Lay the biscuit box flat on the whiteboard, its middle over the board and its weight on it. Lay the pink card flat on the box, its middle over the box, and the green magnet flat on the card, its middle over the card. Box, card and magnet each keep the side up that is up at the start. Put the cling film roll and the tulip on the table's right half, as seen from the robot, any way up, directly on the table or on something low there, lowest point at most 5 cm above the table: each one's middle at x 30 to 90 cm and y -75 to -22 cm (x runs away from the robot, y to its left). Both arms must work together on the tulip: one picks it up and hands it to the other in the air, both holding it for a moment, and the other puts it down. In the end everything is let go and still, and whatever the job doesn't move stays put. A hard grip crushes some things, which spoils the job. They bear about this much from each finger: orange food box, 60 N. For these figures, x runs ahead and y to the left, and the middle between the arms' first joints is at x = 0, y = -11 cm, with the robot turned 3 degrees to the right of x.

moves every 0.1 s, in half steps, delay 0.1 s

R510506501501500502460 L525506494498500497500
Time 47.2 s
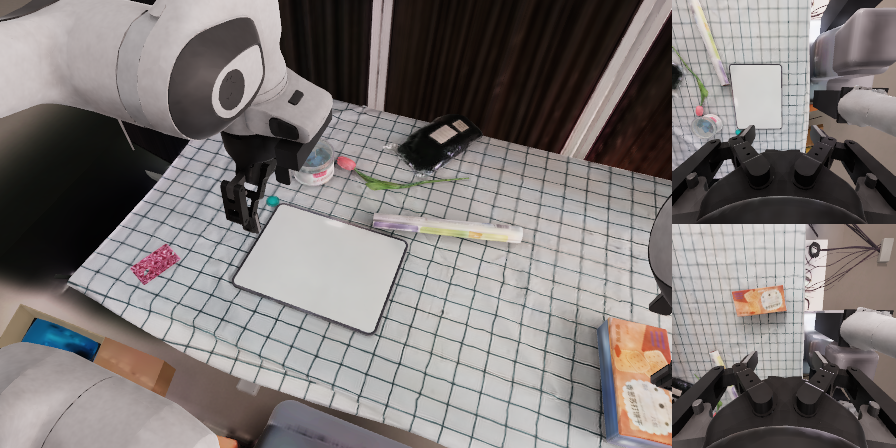C553 R591625299499600499463498407085e547539191 L478623348501600499462499407085e431539240

R521512504502498503460 L551512488499498494500
R534520505502498503460 L577520481496498490500
R543526504501496506460 L596528477496496490500
R548534506499496505460 L603532472495496489500
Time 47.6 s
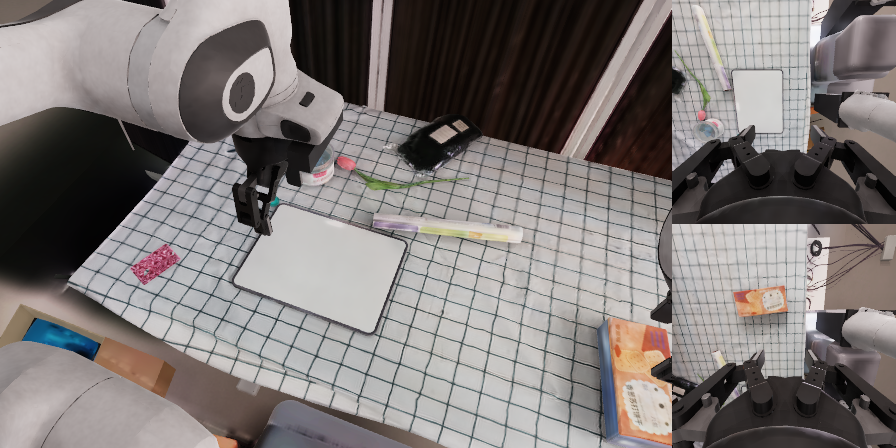C553 R594626300497600501463500407056e548538193 L486623347504600499462500407085e431538242

R551536506499496505460 L603536472494496490500
R552536508499496505460 L600536472494496490500
R554534507500496504462 L598536473494494490500
R554532507499494503471 L598536473495494489500
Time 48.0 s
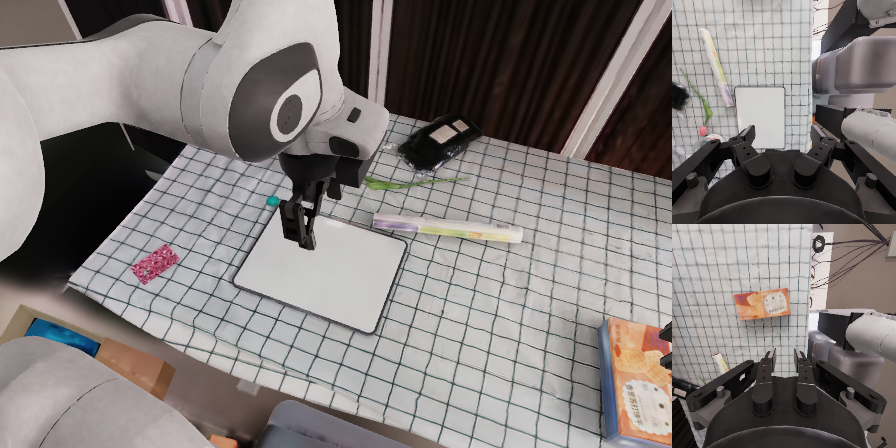C553 R600630301494600502463499407021e550536197 L500627343509600497463500407085e432537246

R554532507499494503480 L599536474495494489500
R552532508498494504489 L601534473495494489500
R553532510498494504500 L600534472494494490500
R555534509499496505500 L601534473494494490500
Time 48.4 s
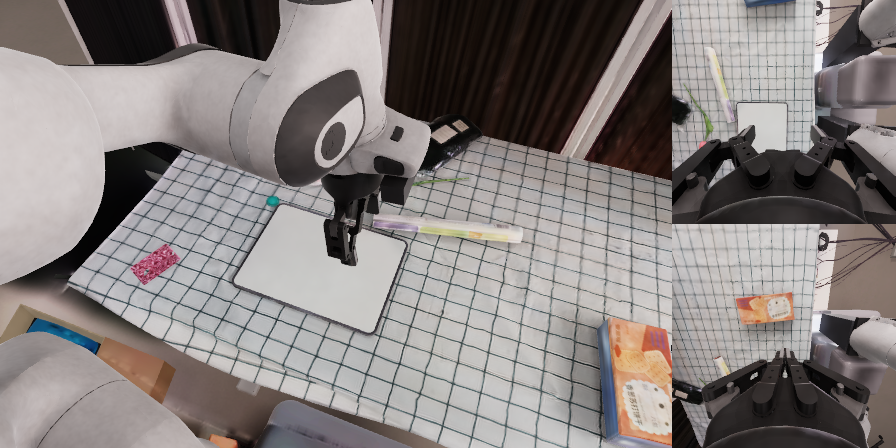C553 R606634301492600502465499406002e554535201 L513632340514599496464502407085e435535252

R555534509500496504500 L601534473493494488500
R555536509500496504500 L602532475493494488500
R550536509500496504499 L603534477493494488500
R548536510499494505499 L603534477494494490500
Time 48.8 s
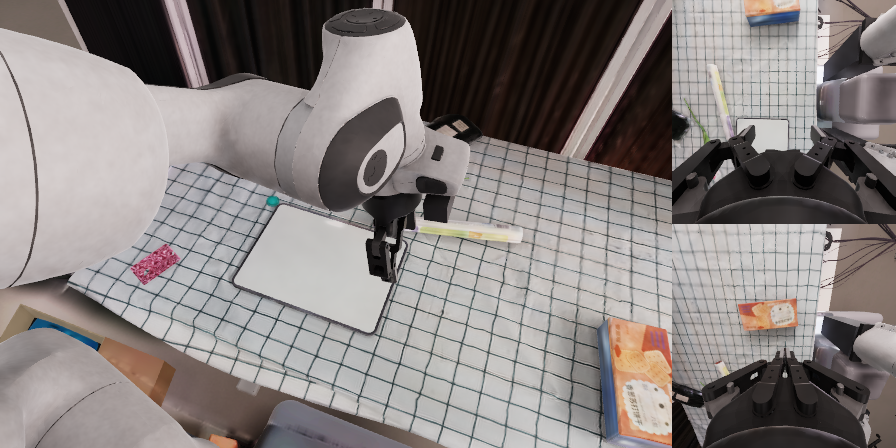C553 R613638302490599503466500406002e557533207 L527636336520598495465502406085e439533258

R547536511500496507499 L605534476492496491500
R548536513500496507499 L605534476492496491500
R548538513502496508499 L605536476491494489500
R546538514502496508499 L605536476493494488500
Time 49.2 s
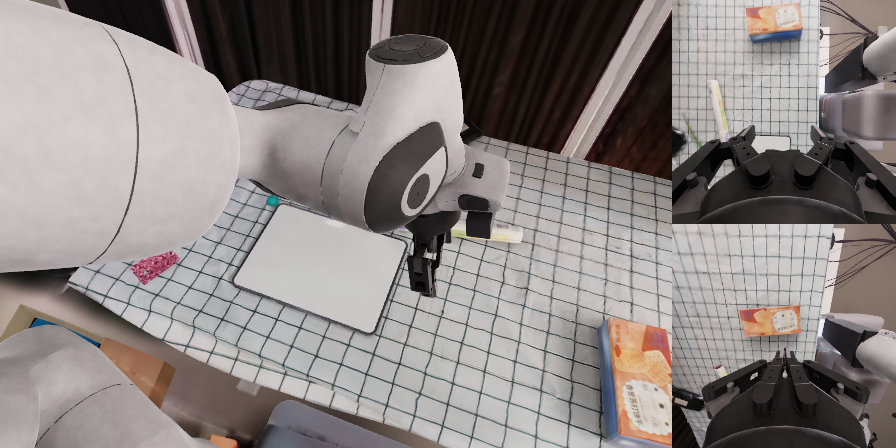C553 R619642302488599503467499406002e561532213 L540640333524597493466502406085e445531265

R545540512502496508499 L605538476493494488500
R545540512501496506499 L604538474491494489500
R545540512500496507499 L604540474491494489500
R545540512500496507499 L605540476492494491500
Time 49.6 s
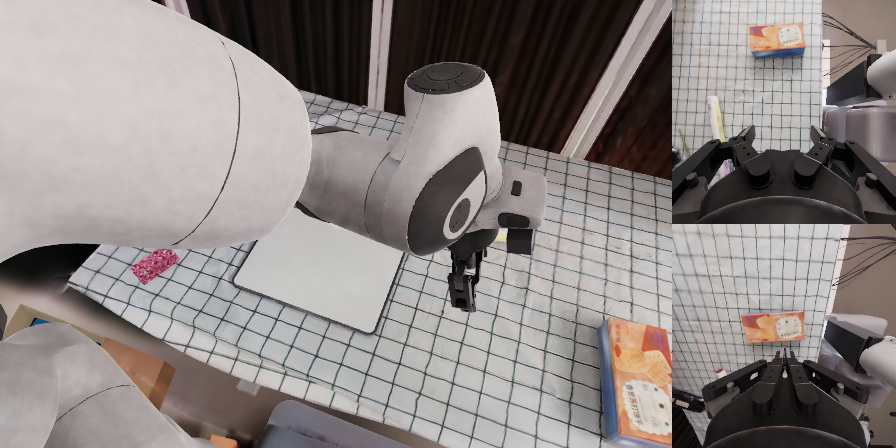C553 R625647303486599504468499405002e565531219 L553645330530595492467502406085e452531272

R546542514502496508499 L605542476494494490500
R546544514502496508499 L605542476493494488500
R543544513501496506499 L604542474491494489500
R543546513501496506499 L602544475491494489500
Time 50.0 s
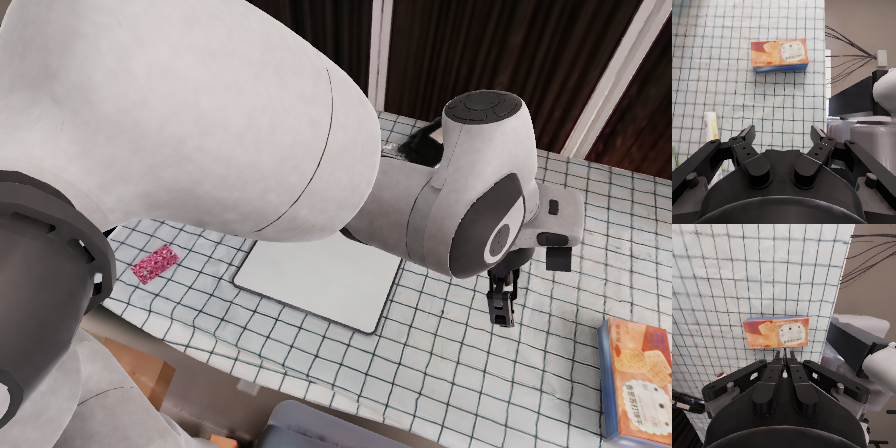C553 R631651304483598505469499405002e569531226 L567650327535593491468502405085e461533280

R543546513501496506499 L603544477491494489500
R542546512501496506499 L605546476493494488500
R542548512501496506499 L605548476493494488500
R541550510501496506499 L602552475491494489500
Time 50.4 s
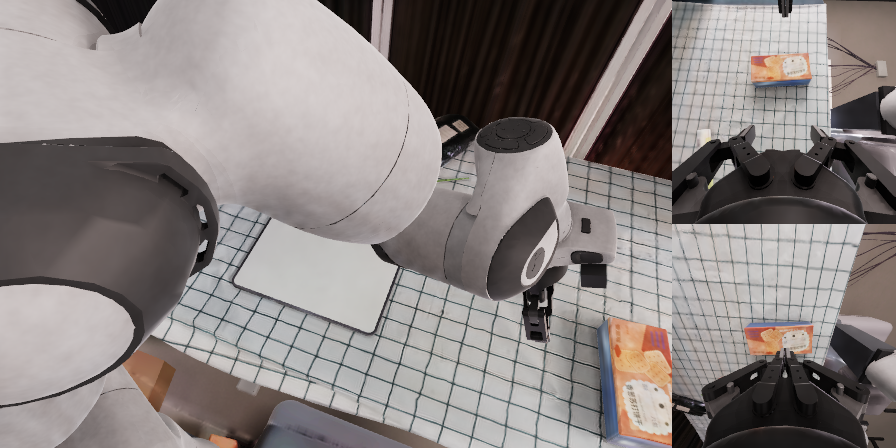C553 R636657305480598506470500404002e573532233 L580655324540591490469502405085e470536287

R541552510501496506499 L602554475491494489500
R538554509501496506499 L600556476491494489500
R538554509501496506499 L599558477493494488500
R530542507 L574544483493494493500
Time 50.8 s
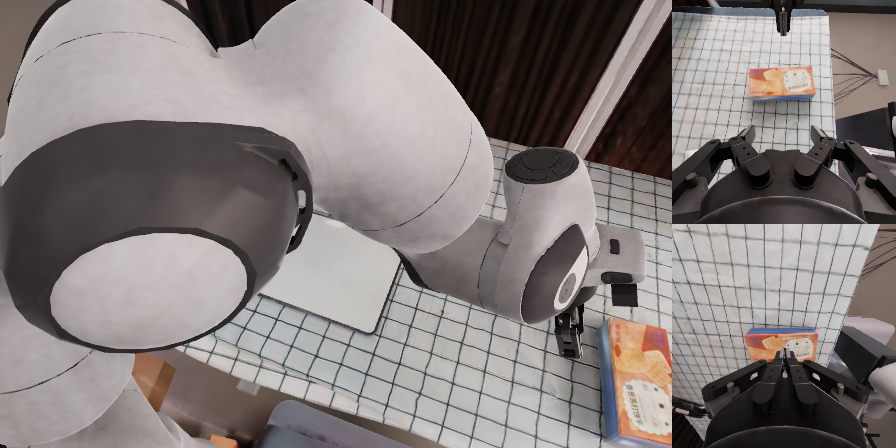C553 R640663306477597506472500404002e577534240 L592662320544589488470502404085e479541293

R526540508 L566544485493494493500
R521536508 L558542488493494493500
R519536507502498503499 L555538490495494491500
R515530505 L545534489496496493500
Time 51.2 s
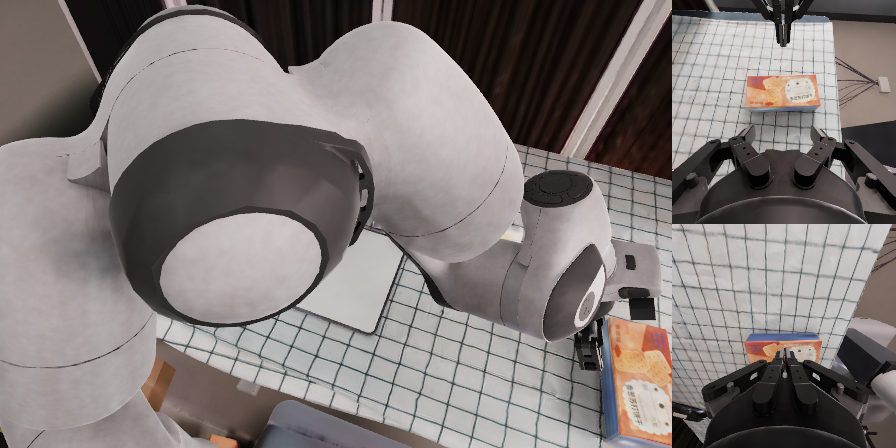C553 R642667306476597506472499404002e579536245 L600667319547587487472501404085e486546298

R514528503 L536534490497498495500
R512524504 L530532491497498495500
R509522504502498503499 L526530493497498495500
R508522505 L522528494499500494500
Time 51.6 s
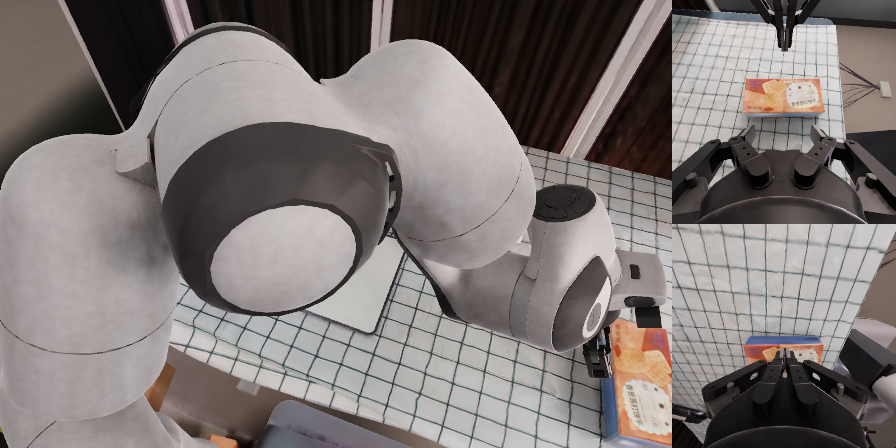C553 R643669306475597506472499404002e581537248 L603671318548587487474500404085e489550300

R508520505 L520526495
R508520505 L518524496
R508520505 L517524497497500495500
R506518506 L515520498
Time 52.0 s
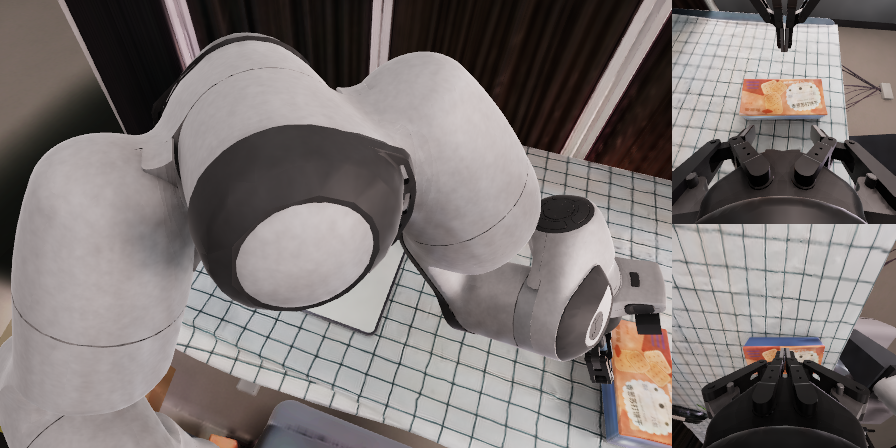C553 R643671306474596506473499404002e582538249 L605674317549586487474500404085e491552302

R506516506 L512516497
R505514504 L509510499
R505512504 L507506500
R505510504 L507504500
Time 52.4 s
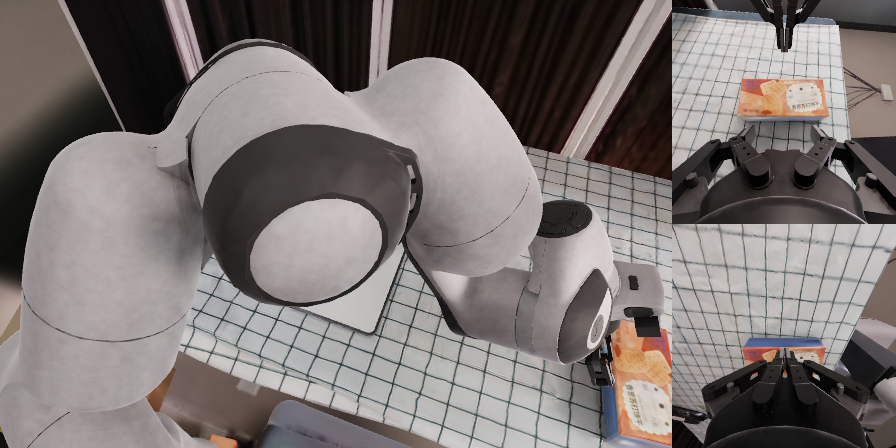C553 R644672306474596507473499404002e582538250 L606676317550585486474499403085e492553303

R504508502 L504504500
R501504502 L504504500
L502504499
hold
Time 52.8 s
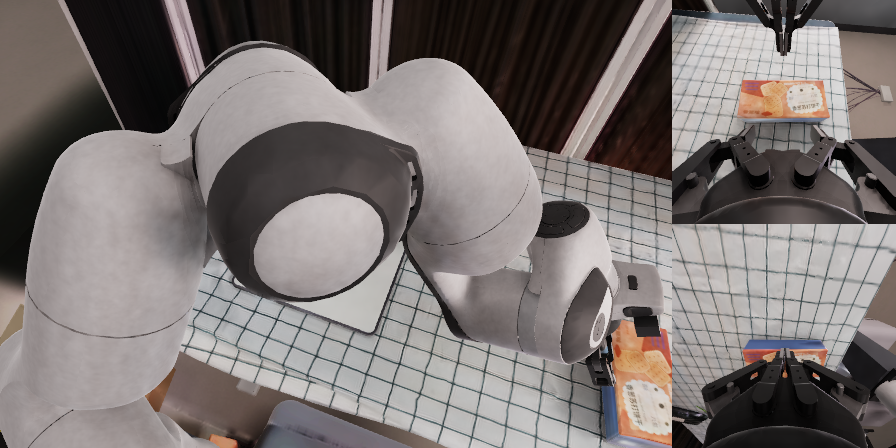C553 R644673307474596507473499404002e583539251 L607676317551585486474499404085e493554304

hold
hold
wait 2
R500528500 L498528501
R503558501501498502499 L500558500
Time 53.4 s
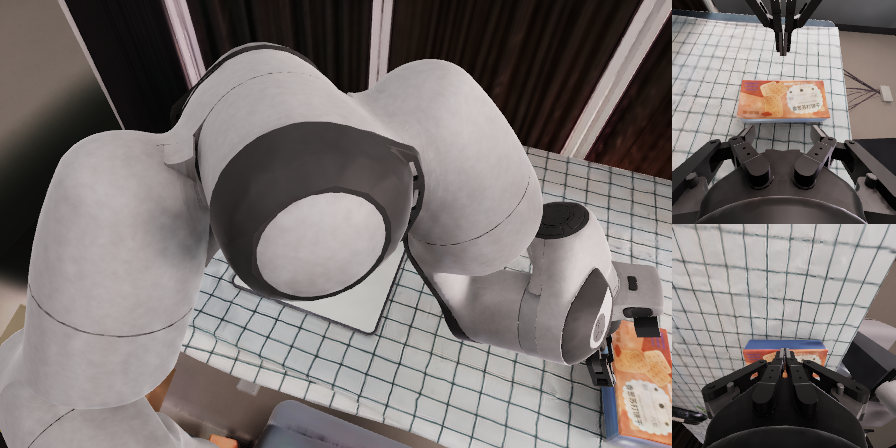C553 R644673307474596507473500404002e583539252 L607677317551585486474499404085e494555305

R502568499 L500568500
R501580497 L502578499500498500500
R501580497 L507578500
R499570503 L513566499
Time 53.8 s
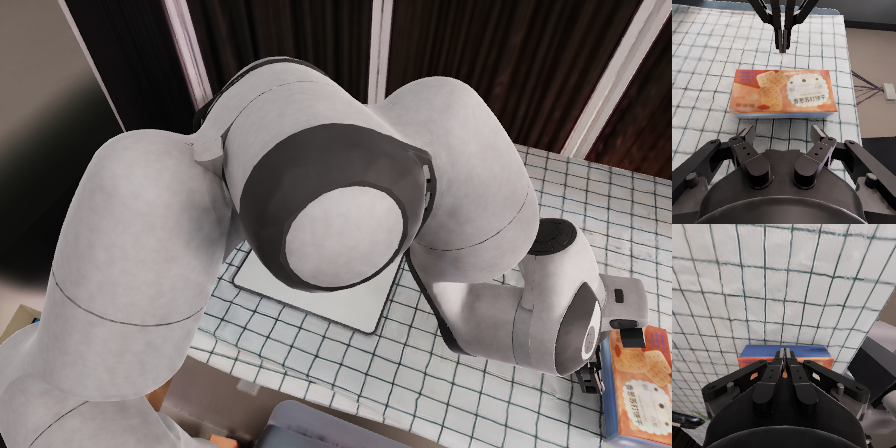C553 R644683307473596508474500404002e586542257 L606687317551585486474500403085e497560308

R496560505 L518558498
R491546508 L524542497
R486534508 L528530497
R485520509 L530518496
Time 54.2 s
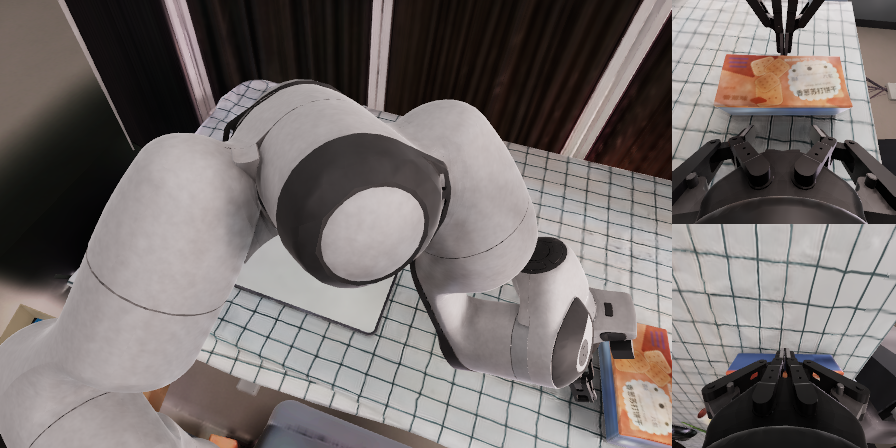C553 R642691307473596507474500403002e588545261 L607694317551585486475499403085e500566311

R484510508 L531510493
R484504505 L527506491
R482504502 L521504492
R477504500498498501499 L518502491
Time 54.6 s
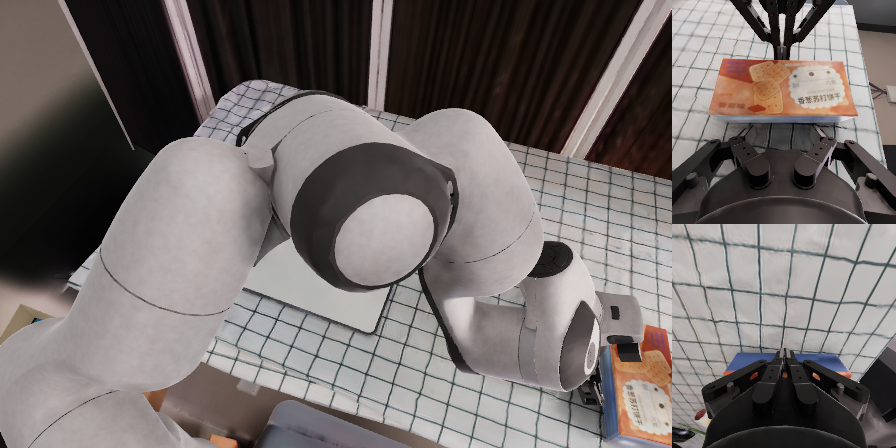C553 R641692309473596507474500403002e589546262 L611695315552584485475499403085e502568311

R468506498498496504499 L518500491503502501500
R461508501497494507499 L520498487502502499500
R449510501496494509499 L525496480502504499500
R441512503496492509499 L529494478502504496500
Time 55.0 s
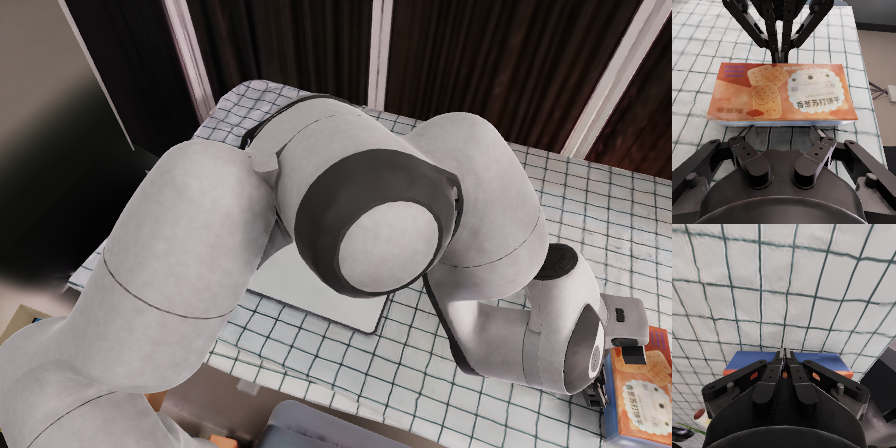C553 R640692309472596507475500403002e589546263 L612695315552584486474499403085e502568311

R434512503496492512499 L533492473502506496500
R437482504495492510499 L533460473502506496500
R438452503495494510499 L535428474502506496500
R414438513495494510499 L509414485502506496500
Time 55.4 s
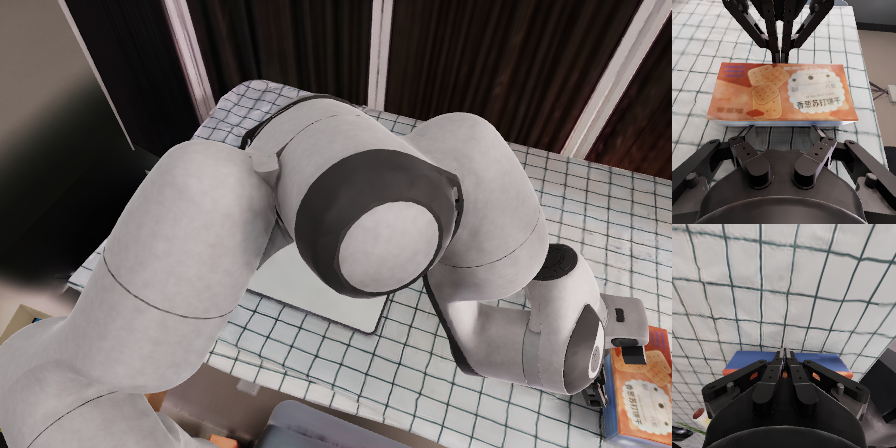C553 R640691309473596507476500403002e588545262 L612694315552584486474500403085e502567311

R388428524495496510499 L484406496502506496500
R370430528496496512499 L462414500
R350442531494496513499 L441428503497506499500
R365458517494498513499 L457446491496508500500
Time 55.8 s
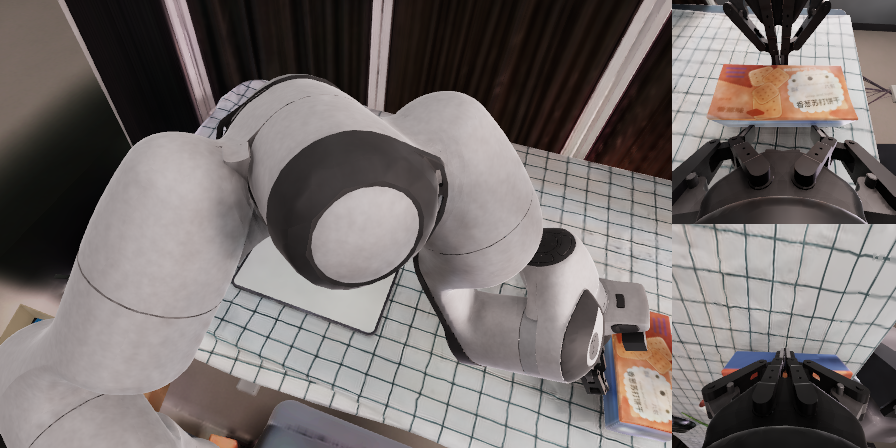C553 R635684314474596507478501403002e584542258 L607686320554584488475503403085e497562310

R361464515493498511499 L453454491496508500500
R365468512492498510499 L454458490496508500500
R357468519492498510499 L446458496497508499500
R348466527494498509499 L437458504497508499500
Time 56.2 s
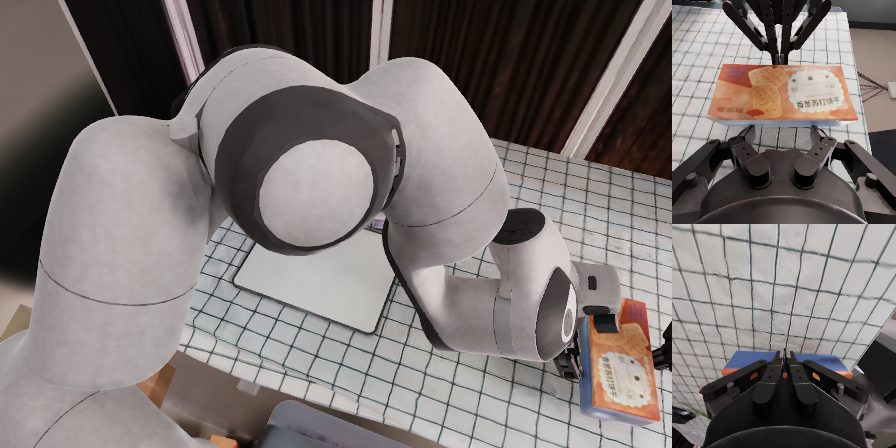C553 R626681317473596506478500403002e580540256 L597683324552584488474502403085e489556313

R348468527494498509499 L438460505497508499500
R348468527494498506499 L433462506496508498500
R347468526494498506499 L433462506496508498500
R355470523496498505499 L438464503495508499500
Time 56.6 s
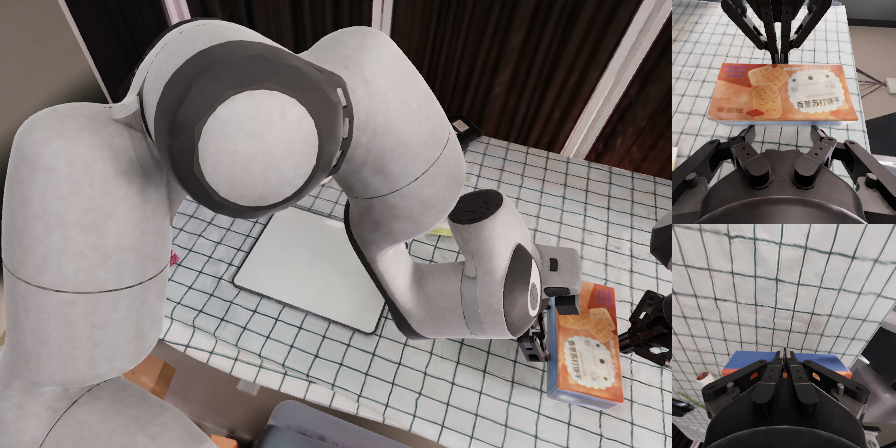C553 R613679324472596506478500402002e576538254 L585681330552584488474502403085e479552316

R355470523496498505499 L440466502495508499500
R356472522496500505499 L442466500496508500500
R358472524496500505499 L440468502497508499500
R356474525496500505499 L440468502496508498500
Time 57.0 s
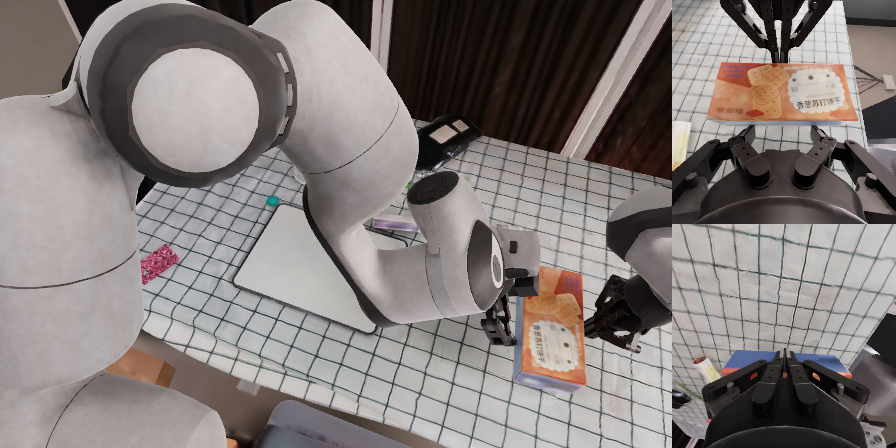C553 R601677329473596506478500402002e572537253 L572680335552584487474501404085e470549318

R356474525496500505499 L439470504496508498500
R357476527496500505499 L439470504495508499500
R357476527 L439472504495508499500
R357478527 L442472505495508499500
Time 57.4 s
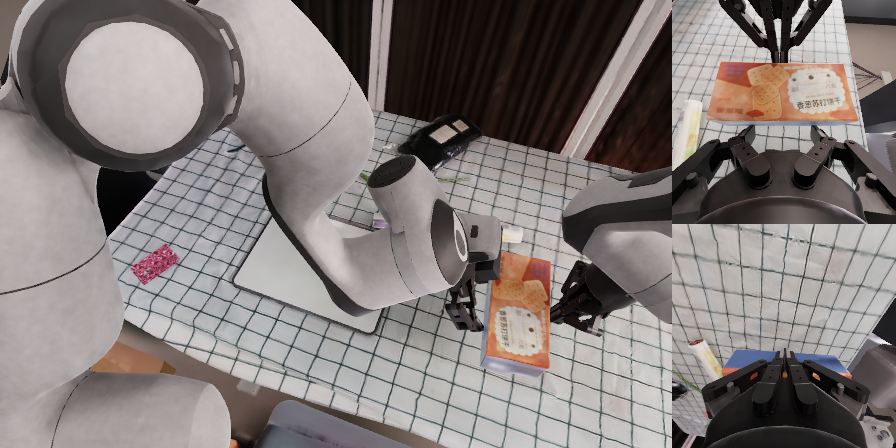C553 R588675335474596506479500402002e569536252 L560678341552584486473501404085e461545317

R358478528 L442472505495506499500
R357478531 L442474505496506500500
R357478531499502505499 L443474507496506500500
R357478534 L444474508496506500500
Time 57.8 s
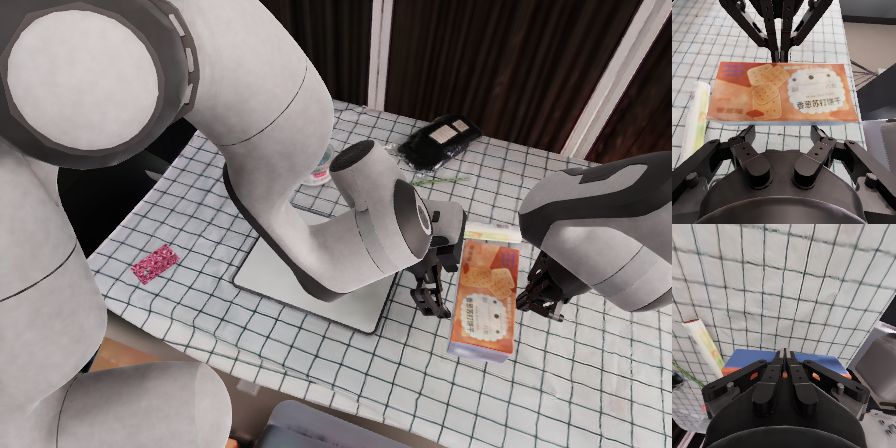C553 R575674340474596506479500402002e566536253 L547678346552584485473500404085e455542313

R358478535 L444476508495506499500
R358480535 L445476510495504499500
R356482537 L445478510495504499500
R357486538498500504499 L446478512495504499500
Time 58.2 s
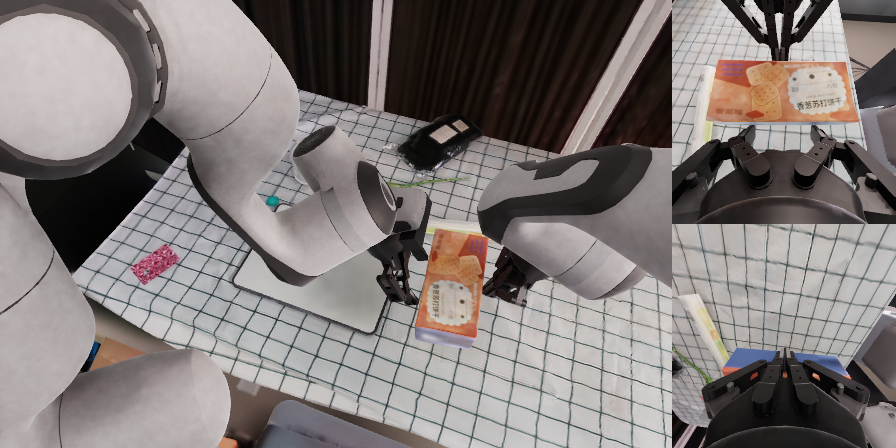C553 R563672345474596507479502402002e563536253 L534677352552584485472500404085e451539308

R357492538 L448478511495504499500
R357494538 L449480512495504499500
R355496539496500505499 L449482512495504499500
R355498539496500505499 L449482512495504499500
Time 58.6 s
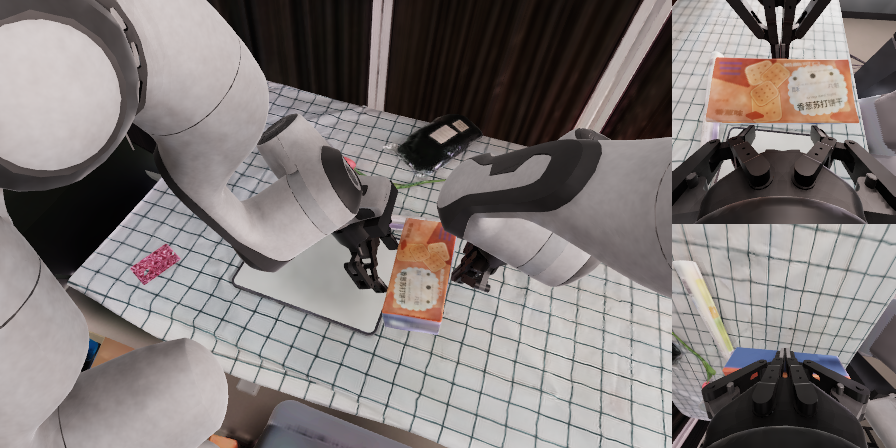C553 R550670351474596509478503402002e560537256 L522676357552584485472500404085e449537304

R355498539 L449484512493504497500
R352500539 L449484512492506498500
R352502539 L450486514492506498500
R351502537 L452488513492508498500
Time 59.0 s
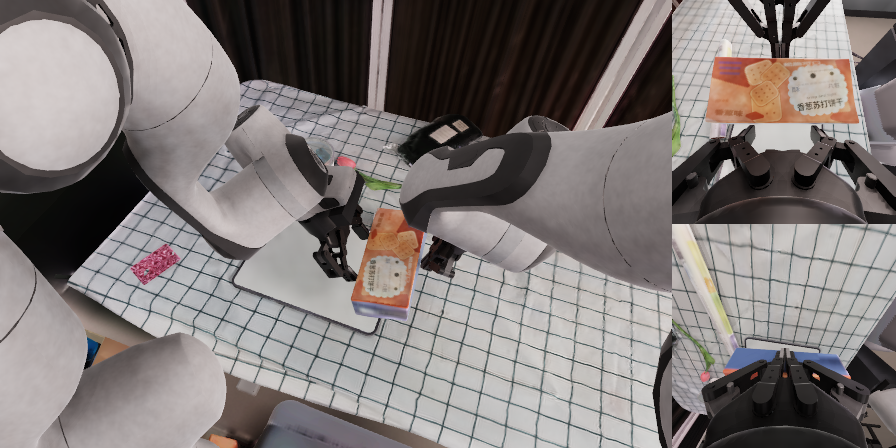C553 R537670357473596509478503403002e557539260 L509676363553584486473501404085e447536302

R352504539 L454488514492508498500
R352504539 L456488515490508499500
R352506541 L458490516489508497500
R354508540 L463492516491508496500
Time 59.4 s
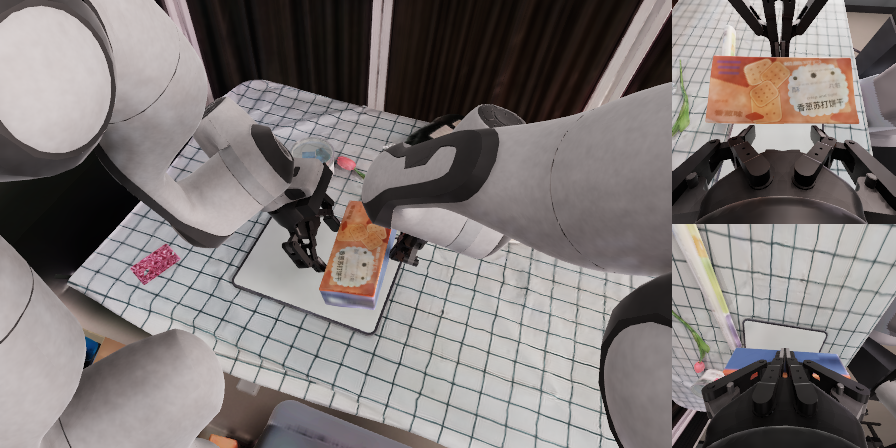C553 R524670362472596508478502402002e554541264 L496677368551585487473501404085e444536303

R378508530498498501499 L487492506490508495500
R386512525 L497498502489508493500
R394512522 L506500499487508494500
R396512521 L508502498487508494500
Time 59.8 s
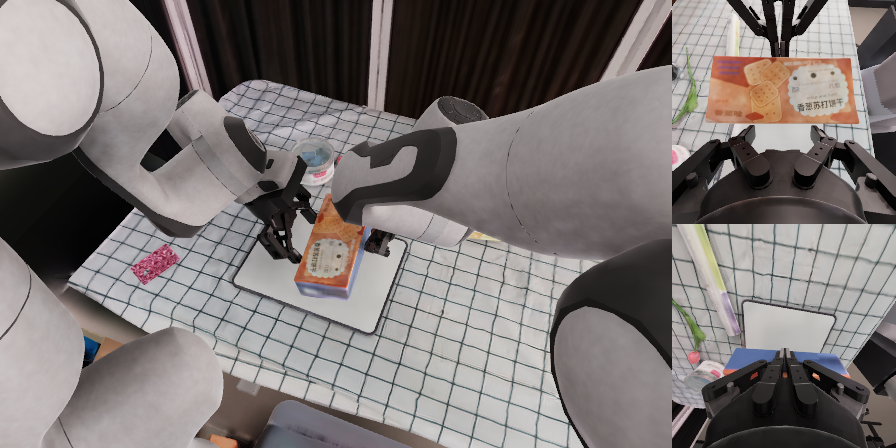C553 R515672366473596508478502402002e552544269 L487678372551585488474502404085e441537304

R399510519 L513502494487508494500
R408516514 L521506492486508492500
R415518510 L529510487486508492500
R421520506 L536512483488508491500
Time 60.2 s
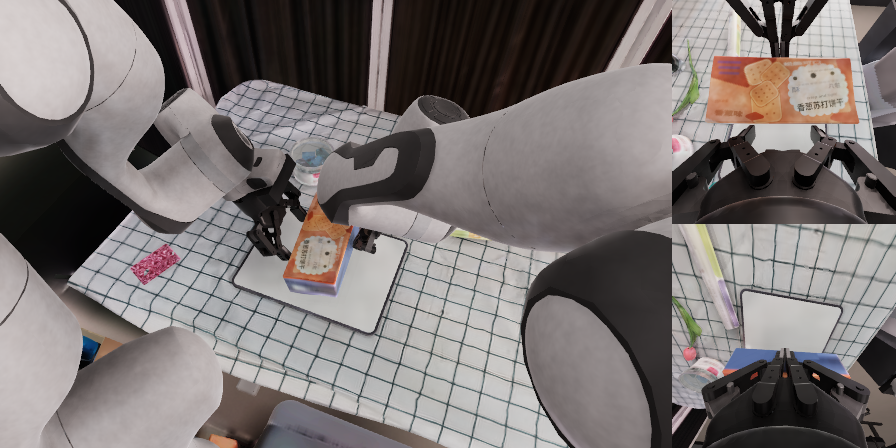C553 R511674368473596508478502402002e550546271 L483680375551585487474501404085e438538306

R423520505 L538512482489508493500
R423518505 L538514482490508495500
R423516508 L537516484490508495500
R423512508 L537516484489508497500
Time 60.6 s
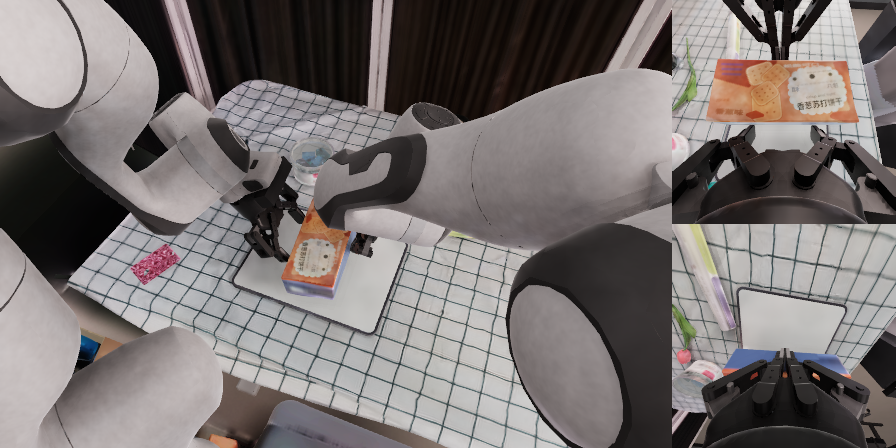C553 R510677369473596507478501402002e549548274 L482682375552584487474501404085e436539309

R424506506 L539512483489508497500
R426500505 L542508481489508497500
R428496504 L544504480491508496500
R429492503 L543502478491508496500
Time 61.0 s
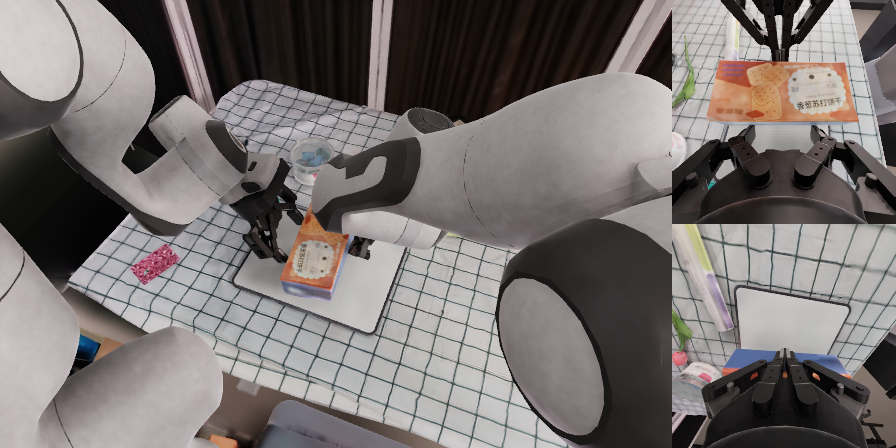C553 R510679369473596507478501402002e549549275 L481683375552584486473501404085e435541311

R429492503 L543500478489508497500
R429492503 L543500478489508497500
R429492503 L543500478489508497500
R428492502 L544500476489508497500
R428492502 L544500476489506497500
R428506502 L542514477489506497500
R428520504 L543528478489506497500
R428532504 L541540479489508497500
R426538505 L542548481489508497500
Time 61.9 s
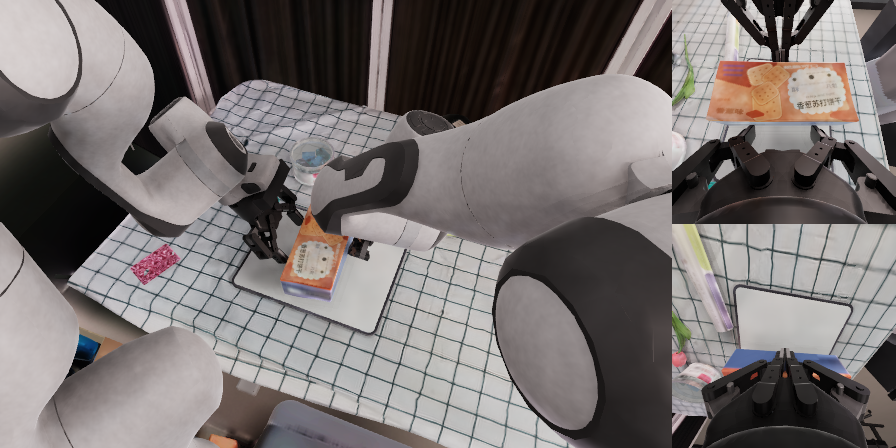C553 R509681369473596507478501402002e549551277 L481685375552584486473501404085e433542312

R427536507 L542546481491508496500
R428530509 L543544483491508496500
R430522508 L543536483492508498500
R430516508503498505499 L543532483492508498500
